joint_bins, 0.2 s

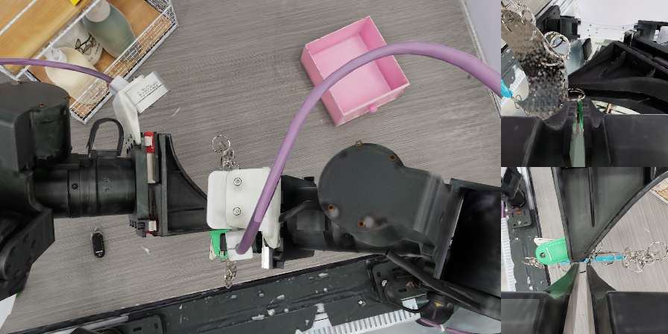R joints 57 74 86 -45 -15 -12, 164 13 339, 22 83 -52, 97 -24 4, 10. L joints -28 79 87 -57 58 -38, 172 38 353, -10 -91 -41, -16 -39 91, 4. Camera 141 5 764, 18 -4 -98, -22 -98 0

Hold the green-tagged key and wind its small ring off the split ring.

122 110 93 169 118 135 32 128 128 128 128 128 128 0
